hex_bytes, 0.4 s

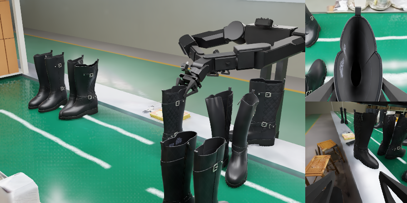R 391 508 1843, 46 20 -87, -88 1 -47, 75. L 126 500 1472, -58 58 -56, -71 -3 71, 53. Base. Camera 769, 0 34 94, 100 0 0

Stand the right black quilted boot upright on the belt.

80080080080080080000080C7F9803803812803152800800800
